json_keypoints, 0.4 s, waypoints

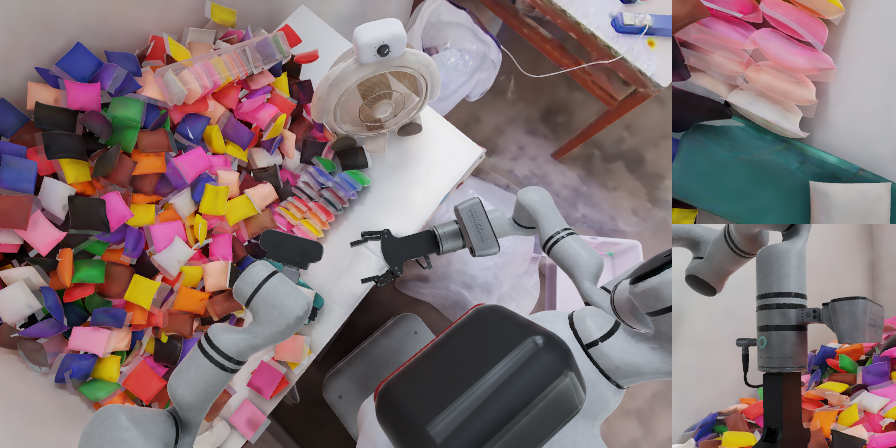R 246 -71 135, 37 93 -3, 93 -37 0, 64. L 259 80 61, -1 0 -100, -80 -60 1, 47. Camera 180 42 849, 21 -16 -97, -61 -79 0
{"right": {"points": [201.4, -182.0, 139.0, 207.2, -55.0, 134.9, 285.3, -86.5, 134.8]}, "left": {"points": [259.7, 80.6, 180.8, 231.9, 60.2, 61.1, 285.9, 100.6, 60.6]}}

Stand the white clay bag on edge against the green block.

{"right": {"points": [201.4, -182.0, 139.1, 207.2, -55.1, 134.9, 285.3, -86.5, 134.8]}, "left": {"points": [270.6, 88.5, 211.3, 239.8, 58.5, 96.7, 283.6, 78.1, 90.0]}}
